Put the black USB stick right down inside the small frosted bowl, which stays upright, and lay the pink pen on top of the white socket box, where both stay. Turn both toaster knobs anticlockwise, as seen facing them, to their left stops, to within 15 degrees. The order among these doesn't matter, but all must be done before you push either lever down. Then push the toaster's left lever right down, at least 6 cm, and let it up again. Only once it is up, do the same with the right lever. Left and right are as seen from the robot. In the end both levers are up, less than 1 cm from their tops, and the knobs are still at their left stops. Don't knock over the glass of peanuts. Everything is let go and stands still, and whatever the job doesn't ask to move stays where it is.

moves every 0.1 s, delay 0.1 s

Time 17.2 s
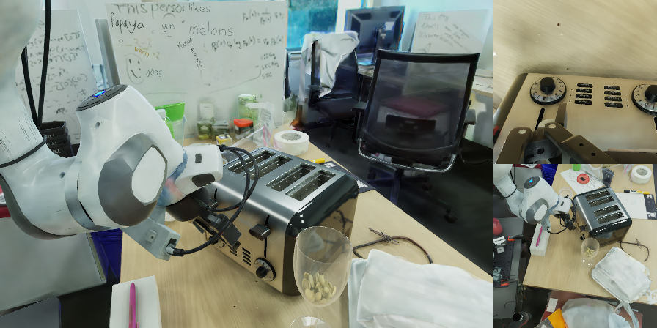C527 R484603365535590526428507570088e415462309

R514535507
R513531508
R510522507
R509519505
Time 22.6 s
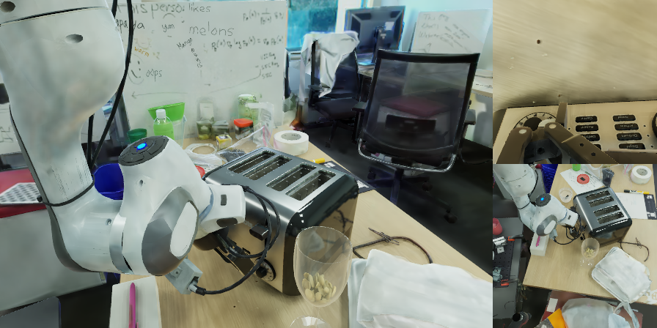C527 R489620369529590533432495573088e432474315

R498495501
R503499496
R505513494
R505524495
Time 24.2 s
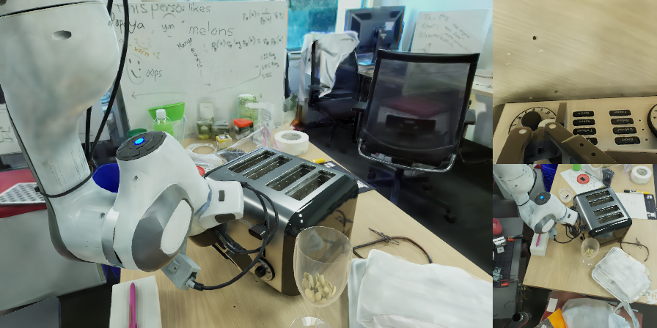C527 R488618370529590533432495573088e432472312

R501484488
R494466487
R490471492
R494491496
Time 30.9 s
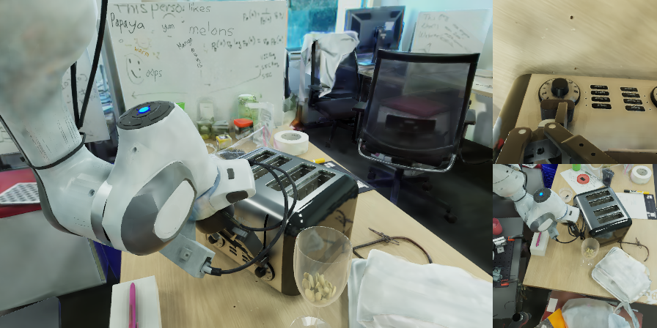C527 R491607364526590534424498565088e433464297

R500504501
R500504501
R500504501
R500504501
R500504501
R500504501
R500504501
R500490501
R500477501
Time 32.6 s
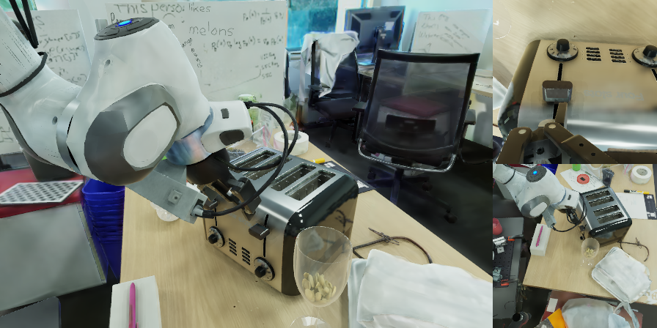C527 R490583365527590534424498565088e420453279

R493490497
R492494496
R489483495499502500500e489495479
R484469494499503500500
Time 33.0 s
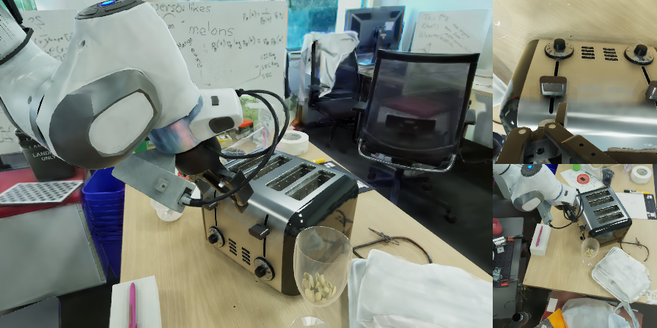C527 R487579364526590534424498565088e413451276

R484463493499503499500e491497446
R485460491499503498500e489498444
R492470491499503497500e488499461
R497486494499502498500e492500483
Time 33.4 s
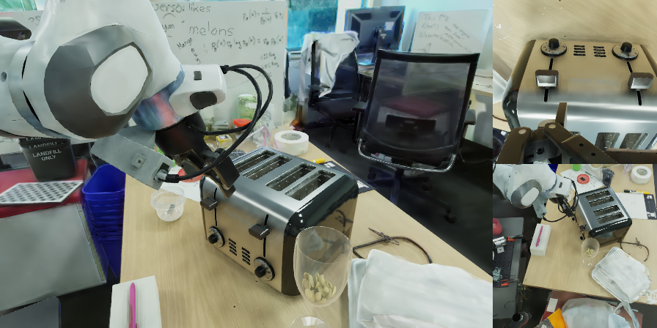C527 R482569363527590533426498567088e412450264

R498503499
R498504502
hold
hold
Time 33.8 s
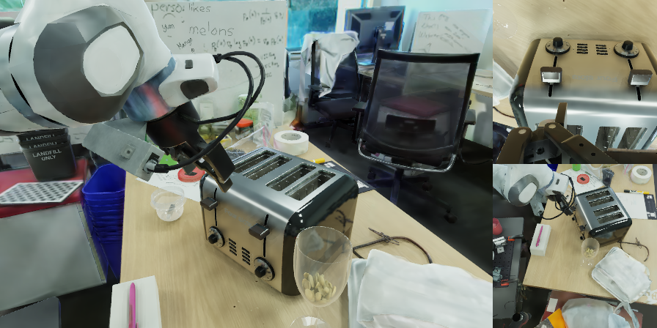C527 R482567362529590532426499567088e410450261

hold
hold
hold
hold
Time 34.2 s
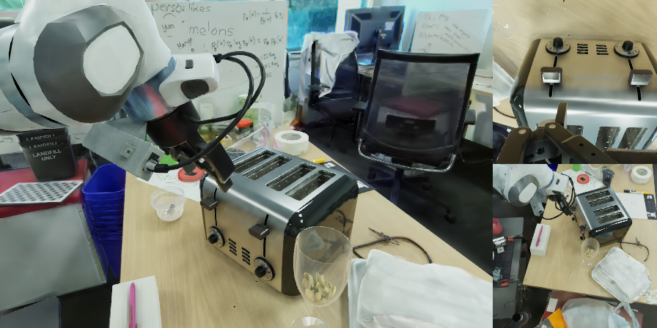C527 R482568362528590532426499568088e410450261

hold
hold
hold
hold
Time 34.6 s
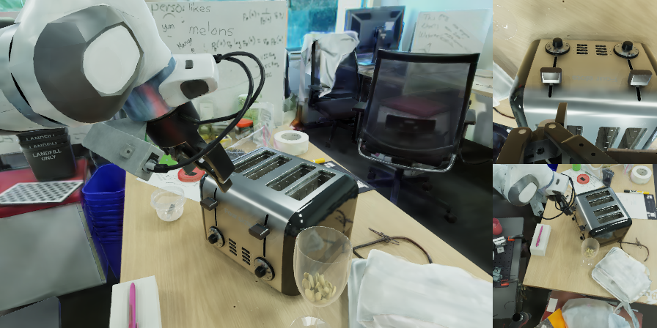C527 R482568362528590532426499568088e410450261

hold
hold
hold
hold
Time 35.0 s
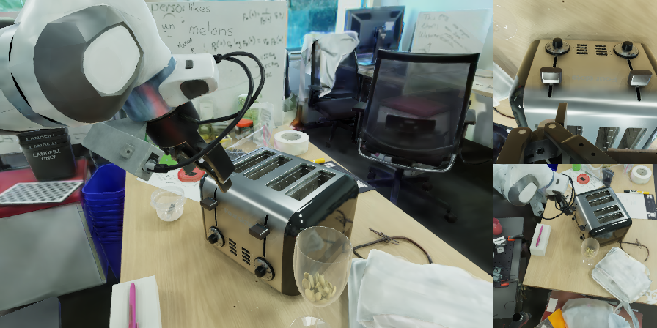C527 R482568362528590532426499568088e410450261

done
